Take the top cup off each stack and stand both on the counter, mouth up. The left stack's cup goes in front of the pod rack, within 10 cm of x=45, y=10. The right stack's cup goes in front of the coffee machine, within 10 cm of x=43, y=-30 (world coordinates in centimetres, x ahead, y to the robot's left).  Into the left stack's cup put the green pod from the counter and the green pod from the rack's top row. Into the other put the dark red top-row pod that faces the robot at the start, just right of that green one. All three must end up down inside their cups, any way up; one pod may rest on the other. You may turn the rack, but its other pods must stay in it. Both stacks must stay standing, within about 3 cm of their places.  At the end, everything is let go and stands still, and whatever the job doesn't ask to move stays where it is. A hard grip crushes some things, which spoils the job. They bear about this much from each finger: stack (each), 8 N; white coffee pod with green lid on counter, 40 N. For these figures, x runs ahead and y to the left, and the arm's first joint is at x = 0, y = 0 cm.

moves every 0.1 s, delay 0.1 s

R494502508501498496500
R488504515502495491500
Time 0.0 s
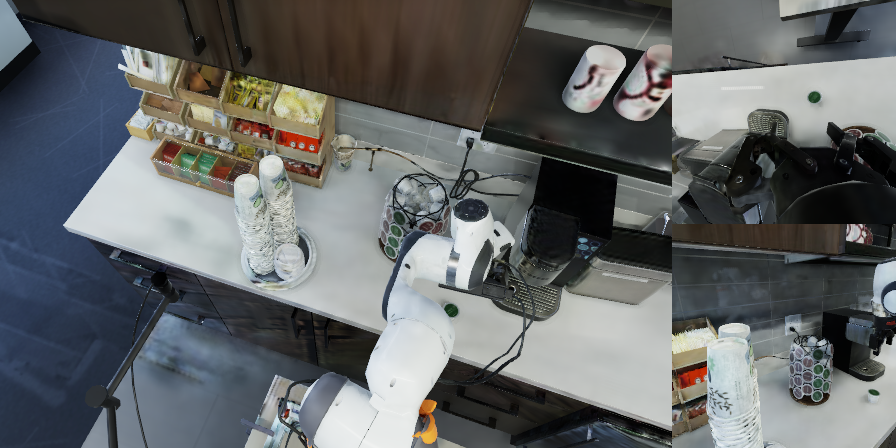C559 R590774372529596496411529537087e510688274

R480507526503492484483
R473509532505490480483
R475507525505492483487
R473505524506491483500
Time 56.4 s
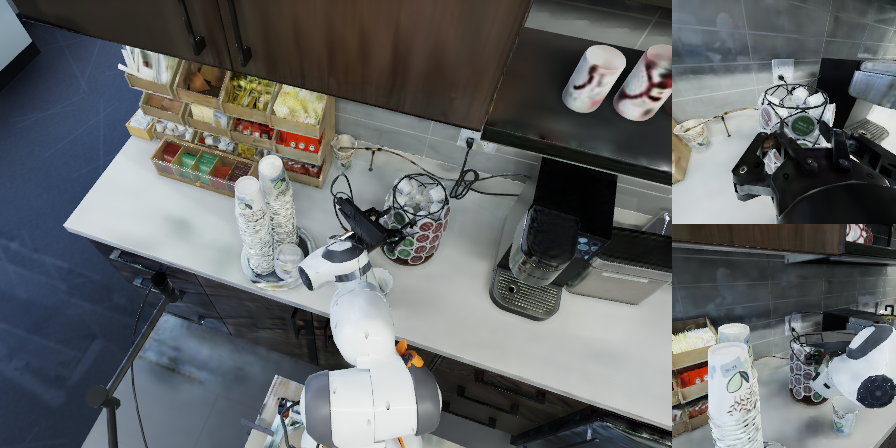C559 R544769424572523565567501426065e512688285

hold
R500499499500501499475
R500499499500501499475
R500499499500501500478
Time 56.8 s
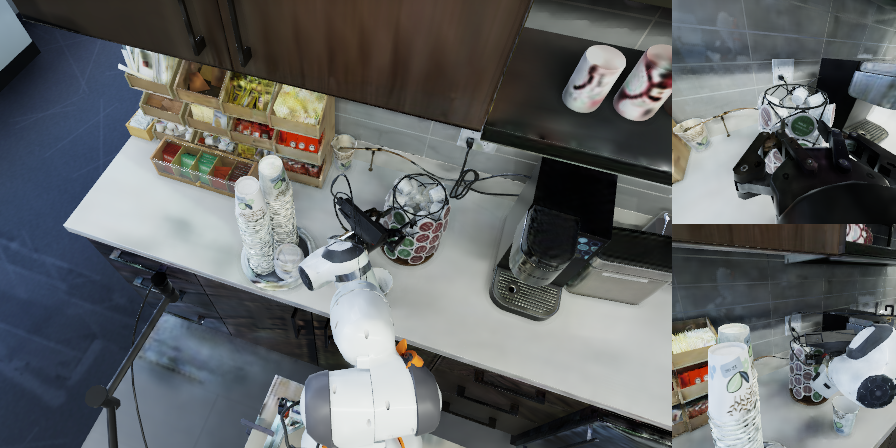C559 R544769424572523565567500426050e512688285

R501499499500501500489
R501500498500501500493
R501500498500501500493
R501500498500501500493
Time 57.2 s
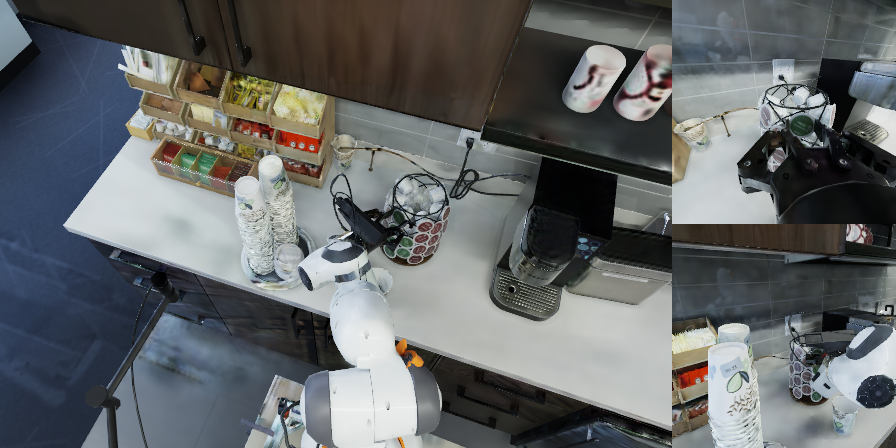C559 R544769424572523565567500426047e512688285

R501500498
hold
hold
hold
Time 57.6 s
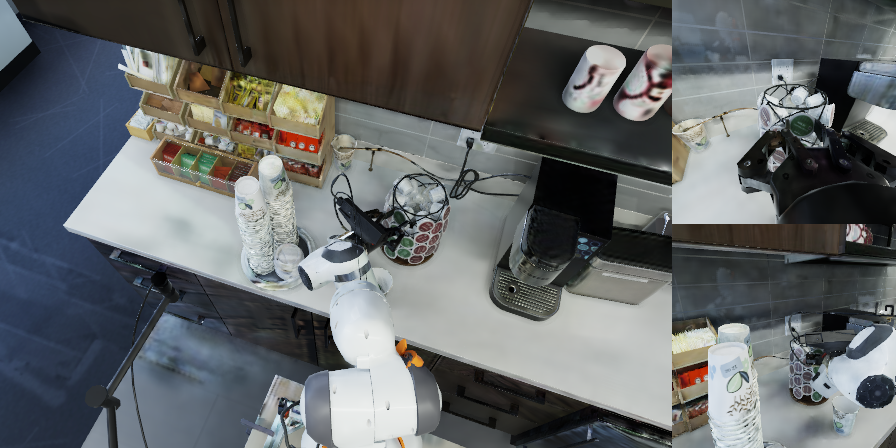C559 R544769424573523565566500425047e512688284

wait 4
R489497490
R478494480
R467492471
R471492473
R480494477496499503490
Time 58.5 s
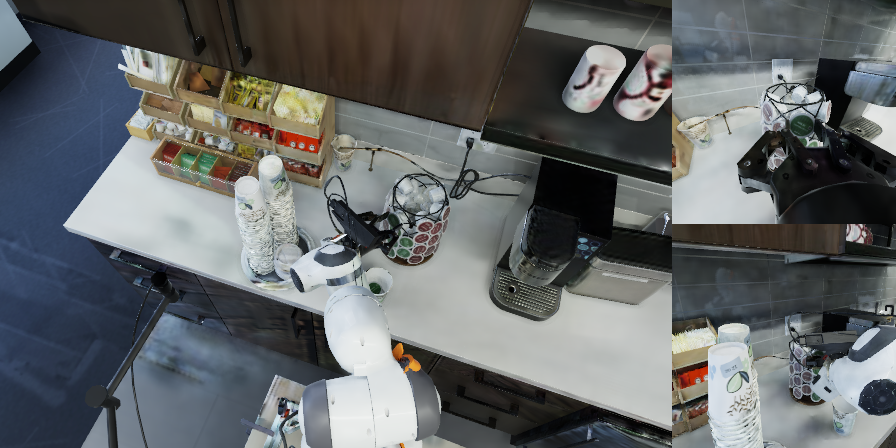C559 R537768419573524564566500425047e512688280

R490497482492500507490
R494501485487501513490
R492505487483501517490
R493508489481500520490
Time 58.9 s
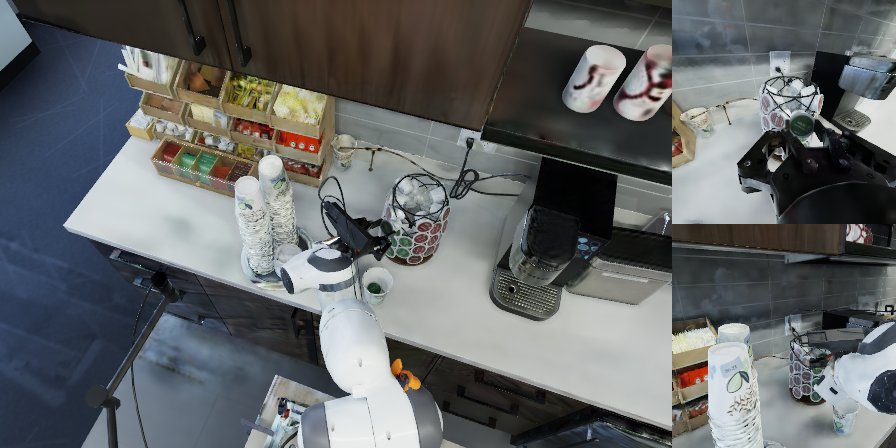C559 R535769413572538558564497423047e512688274

R493510491481499521490
R493512492482498521490
R493514492482498521490
R493515490483497521490
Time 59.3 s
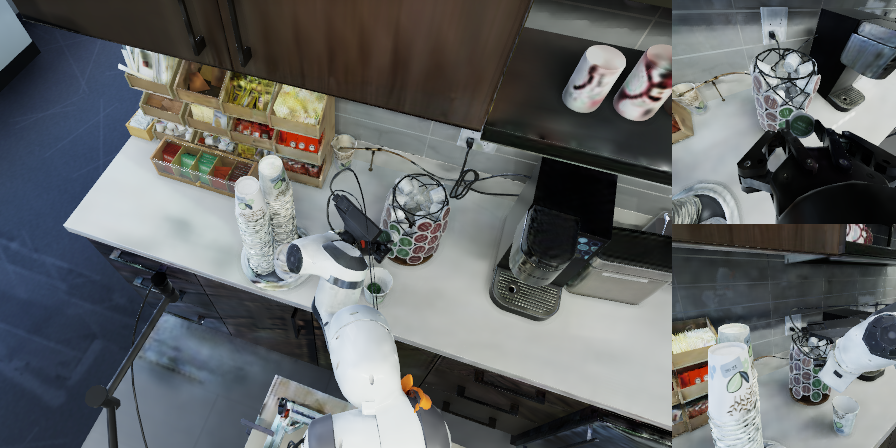C559 R533773407562563546563494423047e515688269

R492515488483496522490
R492515485484496522490
R493514483484496523490
R494514481485497522490
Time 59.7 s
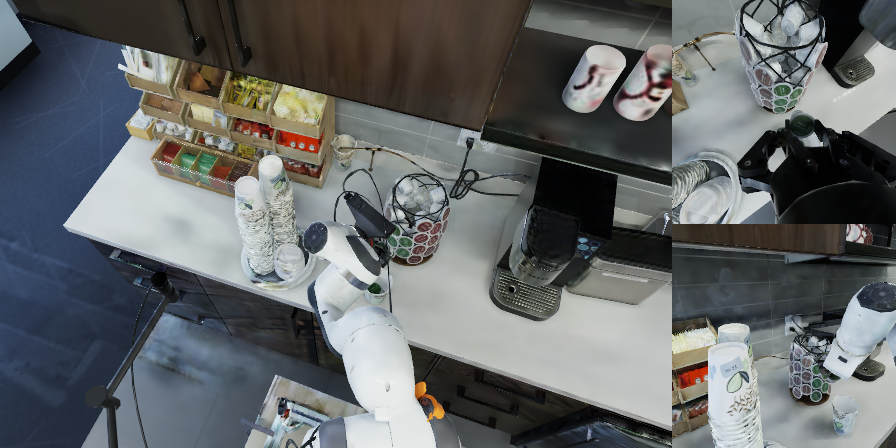C559 R531780401544584532566494425047e519689268

R496514479485497522490
R497514479484498521490
R497514480484498521490
R498513485484498522490
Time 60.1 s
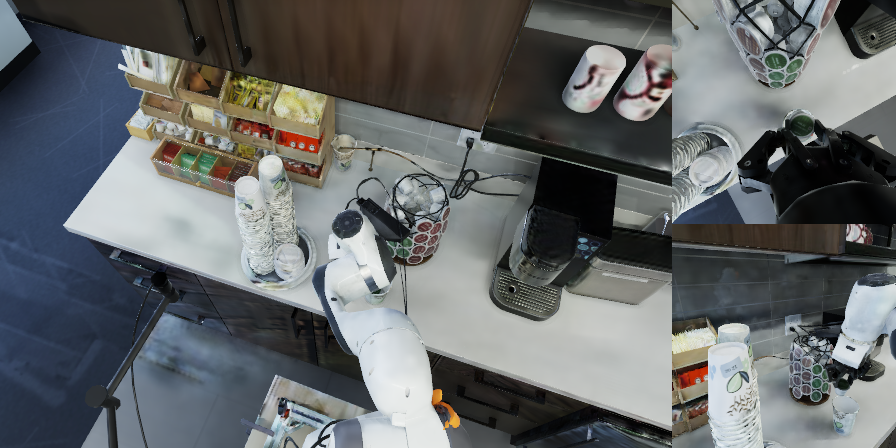C559 R529786392522596516569496427047e523689267

R500513491485498522490
R503516500490499515490
R505519507495499507490
R505521510
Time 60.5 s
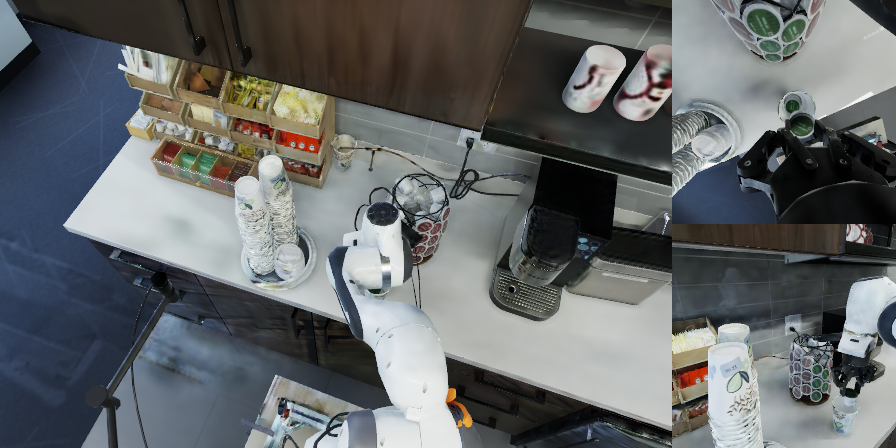C559 R528792387503600504570501429047e526689269

R504519511
R504516512
R505514511
R506513510
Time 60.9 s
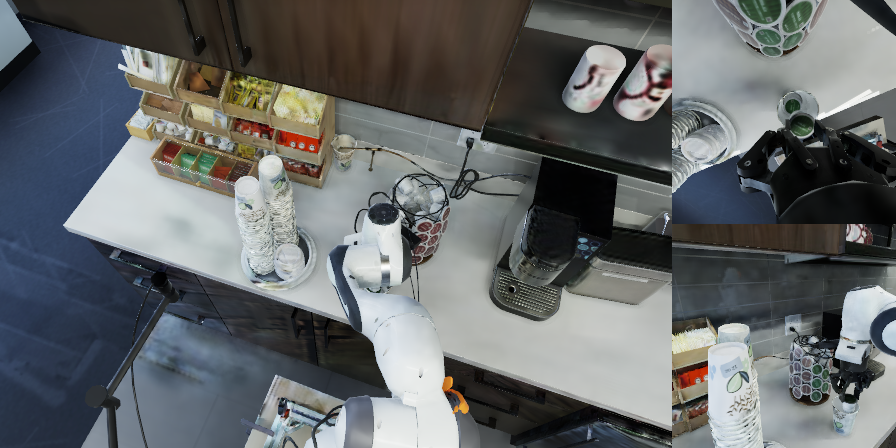C559 R527797388503600501571499430047e525689273

R506512510
R505512510
R505512510
R505509509
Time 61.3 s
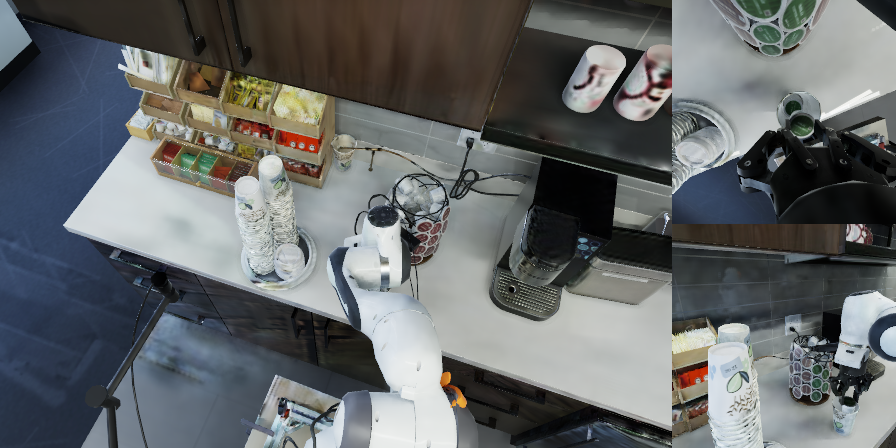C559 R527800388503600501571499430047e525689275

R505506509
R505504509
R505502509
R505502509
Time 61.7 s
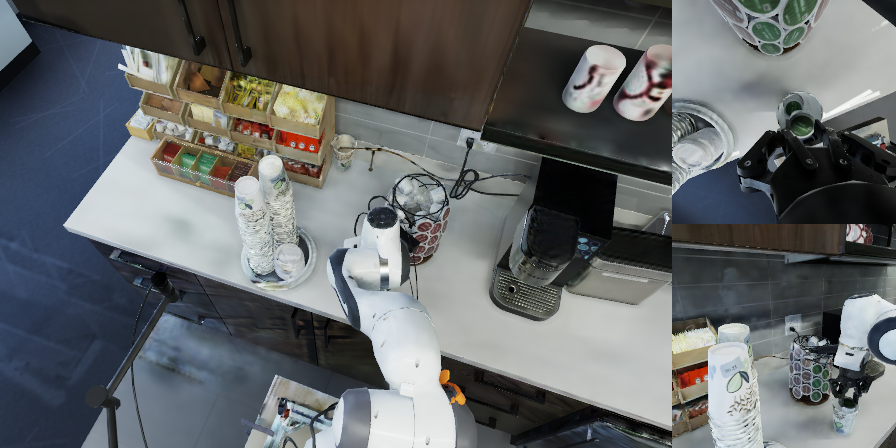C559 R528801388503600502571499430047e525688276

R504502507
R503502505
R501501503
hold
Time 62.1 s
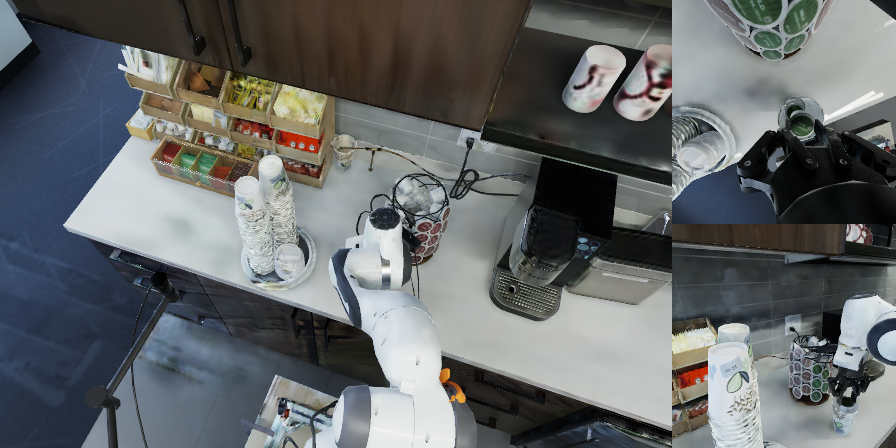C559 R529801390503600504570500429047e525688276

hold
hold
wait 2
R501499500500500500514
R501499500500500500512
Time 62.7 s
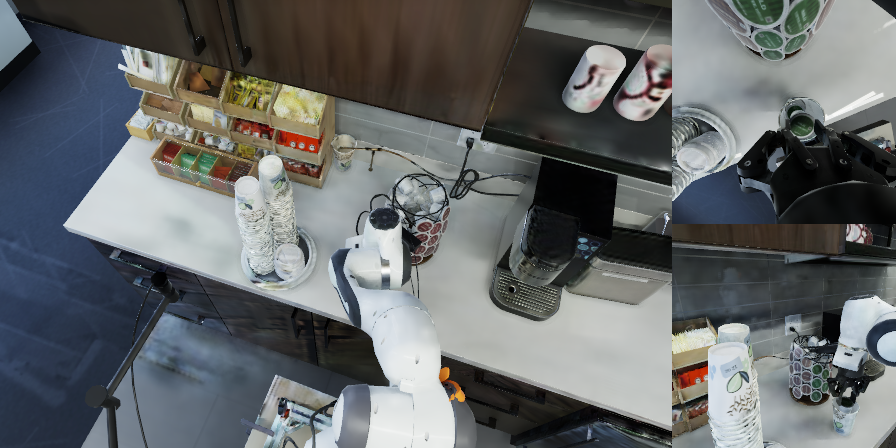C559 R528801390503600504571500429051e525688277

R501499500500500500512
hold
hold
hold
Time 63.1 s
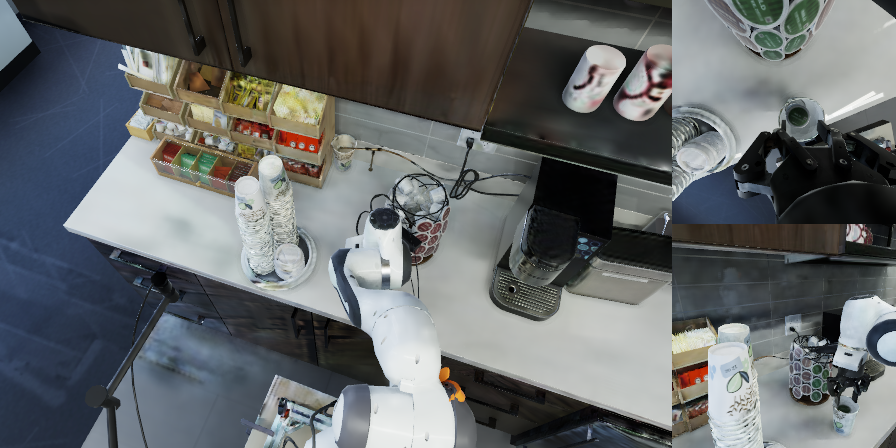C559 R529801390503600504570500429059e525688277

hold
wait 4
R500488500
R500478500
R498471499498503504500
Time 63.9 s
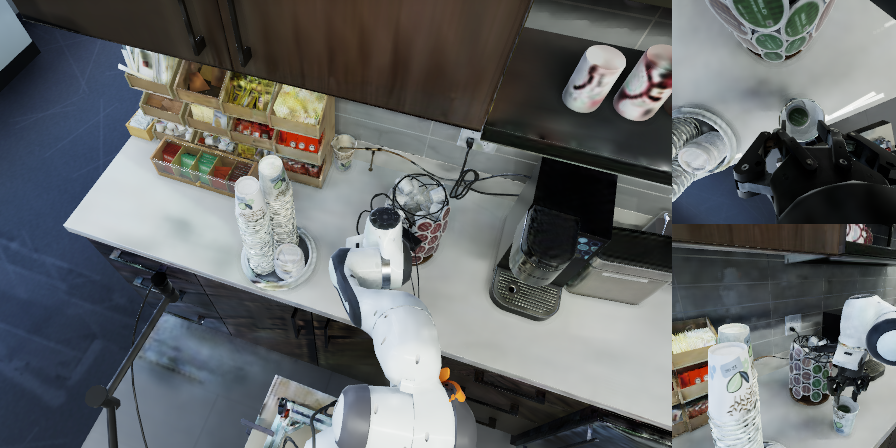C559 R529800391503600505570501429059e525688276

R495469498496505509500
R486465501494507515512
R480462504493509520512
R472458509492510523509
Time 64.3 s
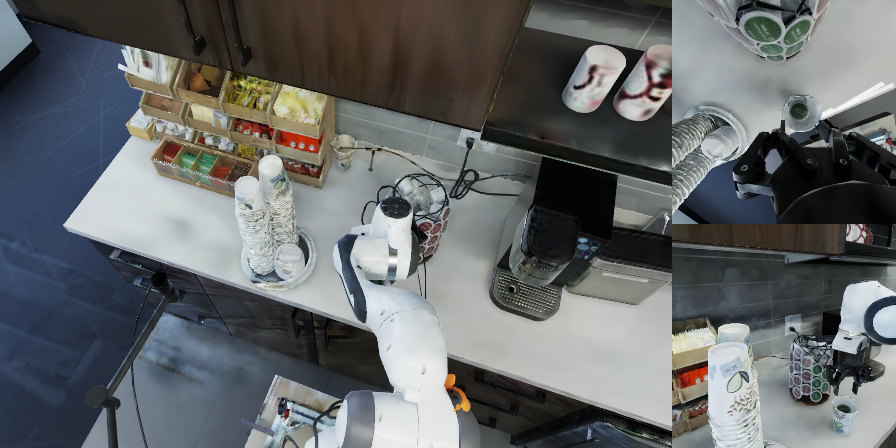C559 R525788392488599501564509423071e526689275

R467456513492510524500
R463455517492509524500
R462455520492508524500
R461454522492508524500
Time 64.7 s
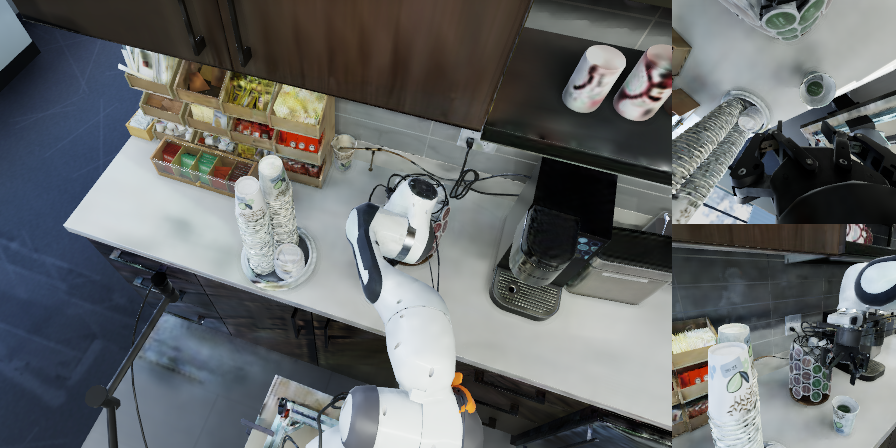C559 R516775395464593499553520417071e527689277

R460454523493508524500
R460452523493508524500
R460451523492508524500
R459449523491508524500
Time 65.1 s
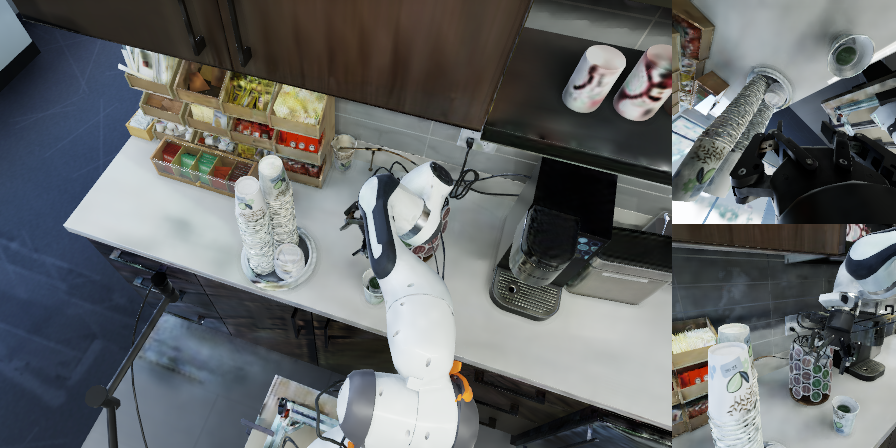C559 R503760401440580500539529413071e526689283

R459447523491509523500
R458446524490509523500
R457446524489508523500
R458447525488508523500
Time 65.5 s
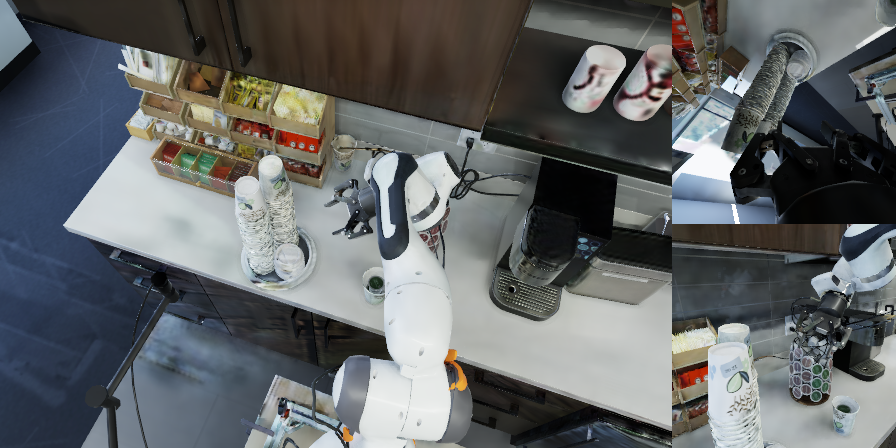C559 R491743407421561502523533409071e524689288

R459449526488507523500
R460454526488507523500
R460458526487506523500
R461466526487505523500
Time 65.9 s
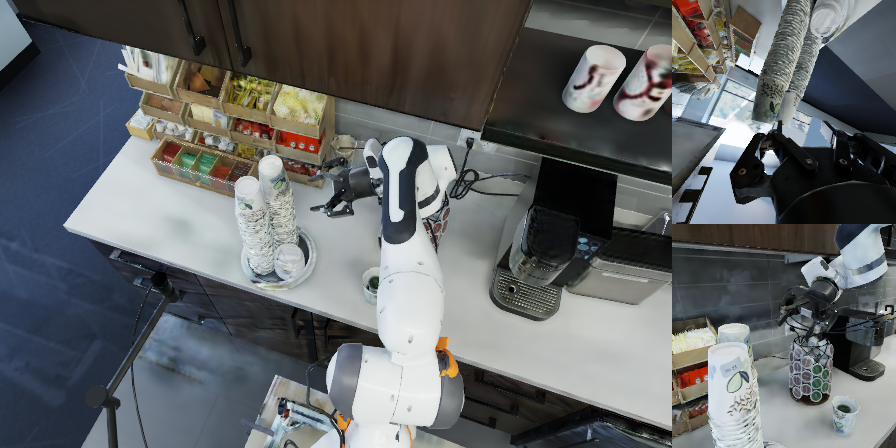C559 R478726415408538505507530405071e521689293

R463471527487505524500
R466481526487504522500
R471489523488503519500
R476495519489502516500
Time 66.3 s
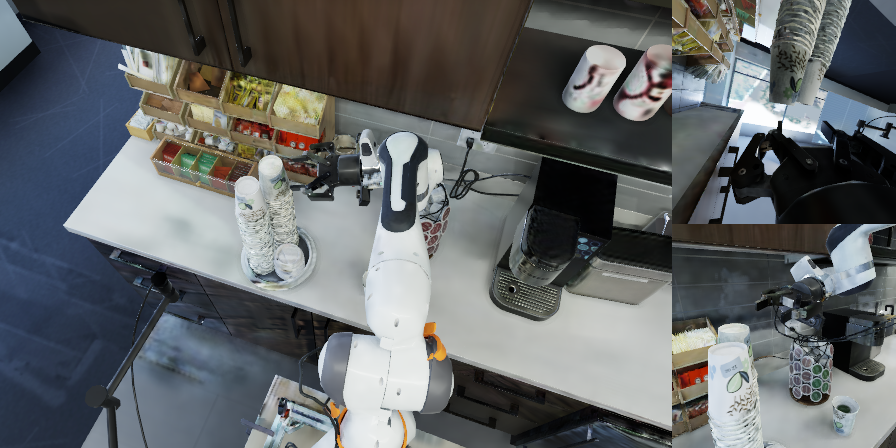C559 R468717422401515508495523403071e518690298

R483500512491501511500
R486502509492500509500
R487503506492500509500
R488503505492500509500
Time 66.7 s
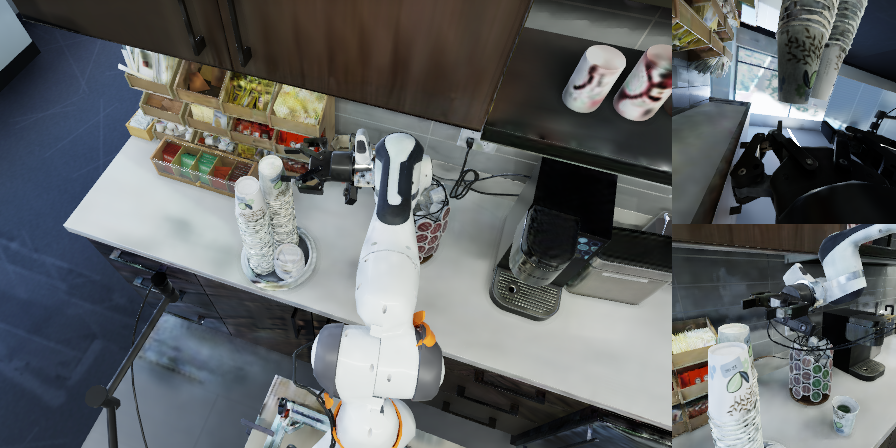C559 R464716427401504510491518402071e515691302

R488505505493499508500
R488506504493499507500
R488506504493499507500
R487506503493499507500
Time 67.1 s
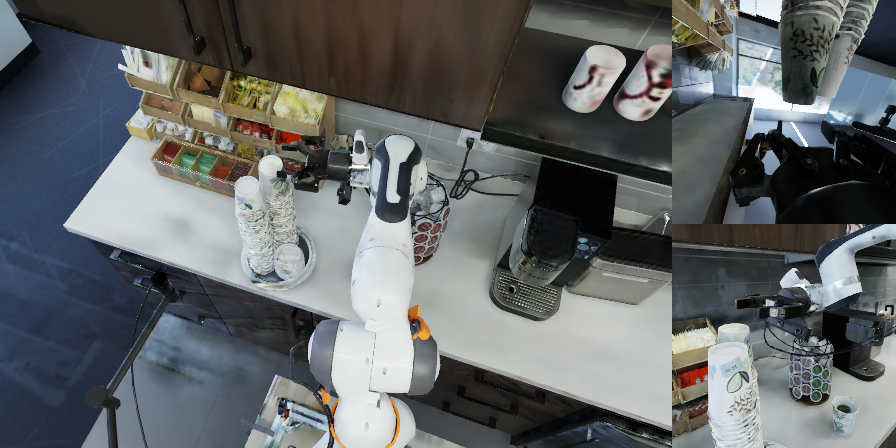C559 R462715429401497512488515402071e514692305

R489506501493499506500
R491506499494499504500
R494506498495498503500
R495505497495498502500
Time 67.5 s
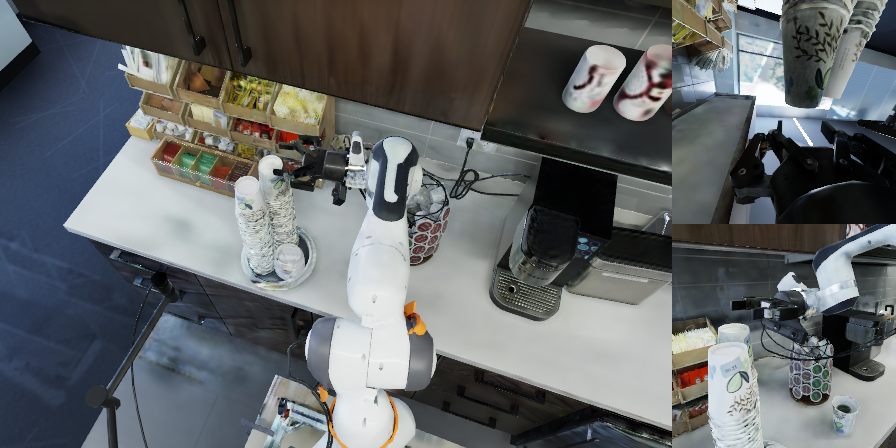C559 R460715430401494512487513402071e513692306

R496505497495498502500
R496506497495498502500
R496505497496499502500
R498504498497499501500
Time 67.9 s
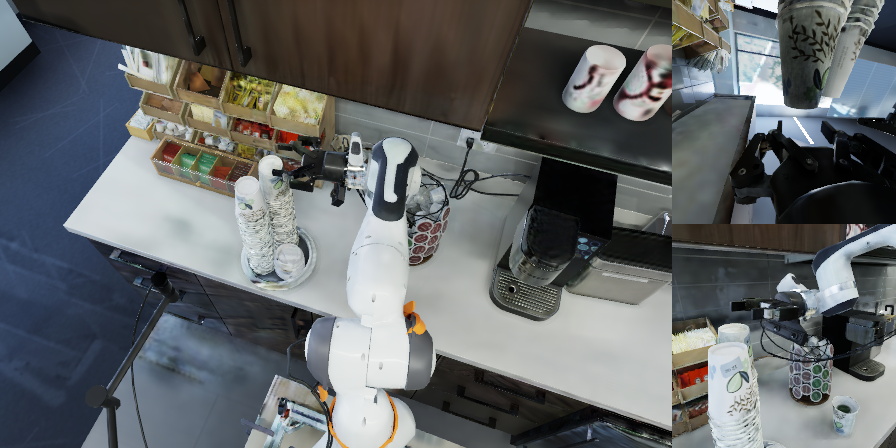C559 R459716430401493511488510401071e513692306

R499502499
hold
R502499500
R502499500
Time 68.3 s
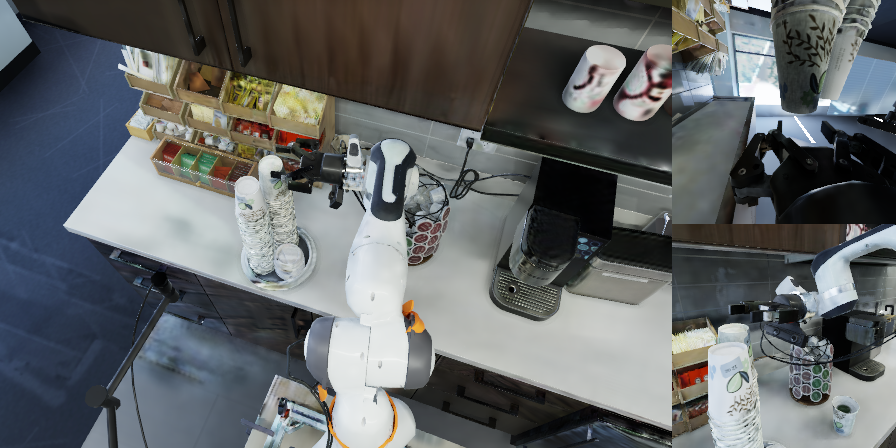C559 R459717429401493511489508401071e513692306

hold
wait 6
R501513505
R502527509
R491533511
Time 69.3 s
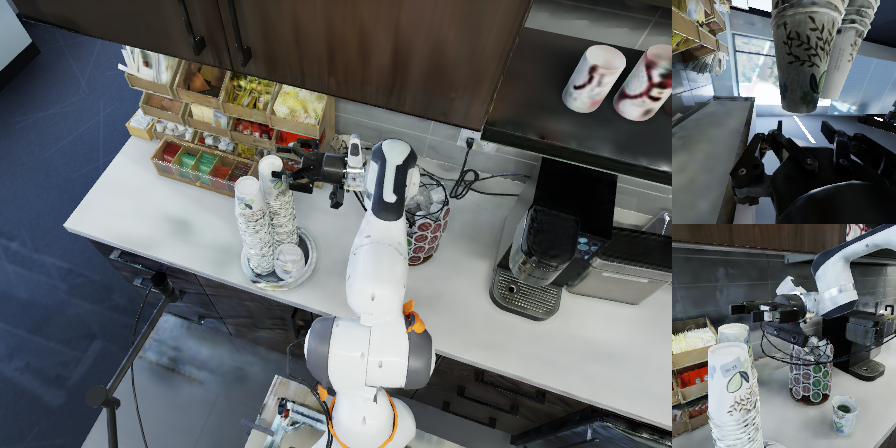C559 R459719430401493511489508401071e512693308

R480533511
R478525508
R483524506
R491523505503501499500
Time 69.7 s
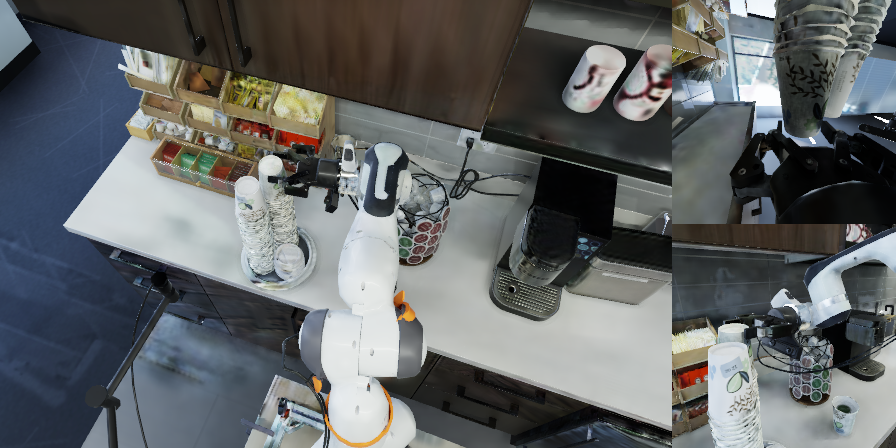C559 R454726432401493510490507401071e509694311

R496523505503502499500
R497522504503502500500
R498519503
R498517503
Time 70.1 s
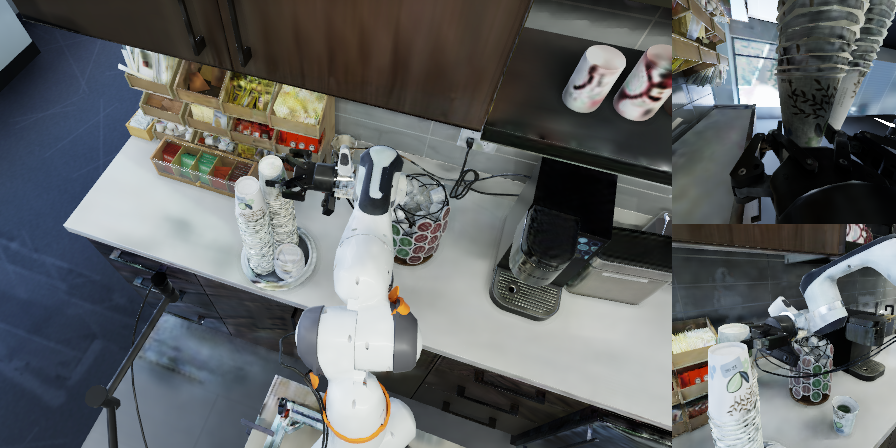C559 R453732433401493510489507401071e508695313

R499515502
R500513501
R500513501
R500515501
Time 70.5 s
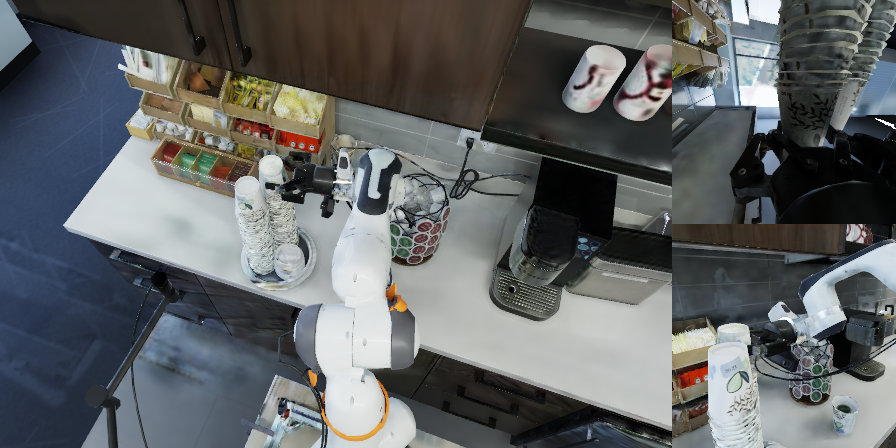C559 R453734433401493511489508401071e507696314

R500515501
R500515502
R500514502
R500514501
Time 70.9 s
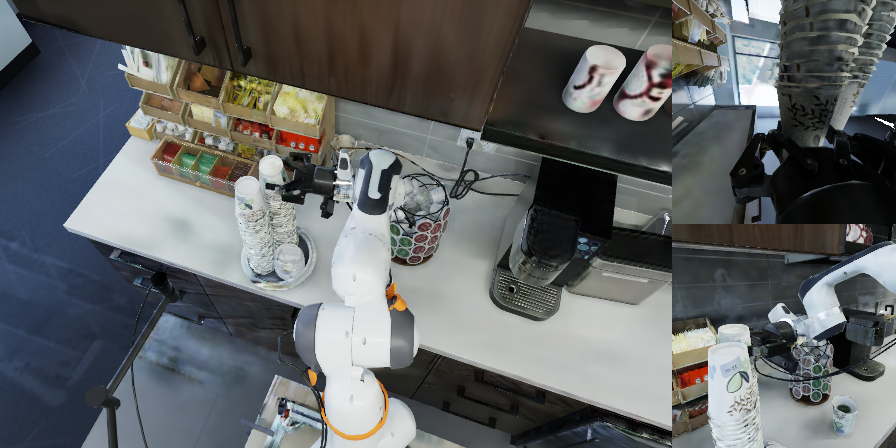C559 R453734433401492511489508401071e507696315

R500514501
R500514501
R500513501
R500512501
